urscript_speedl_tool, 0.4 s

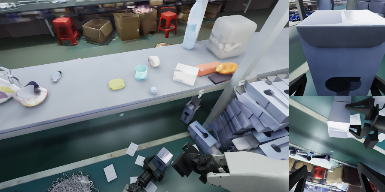R 154 663 215, -24 86 45, -69 17 -70, 75. L 89 883 255, 69 16 71, 72 1 -70, 87. Base. Head 0 49. Camera 990, 0 75 66, 100 0 0

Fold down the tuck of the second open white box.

speedl(in_tool([0.000, 0.000, 0.000, 0.00, 0.00, 0.00]), a=5) # right
rq_move(40) # right
speedl(in_tool([0.062, 0.007, -0.129, -0.01, -0.04, 0.00]), a=5) # left
rq_move(6) # left
set_base([0.000, 0.000, 0.000])
set_head([0.00, 0.00])
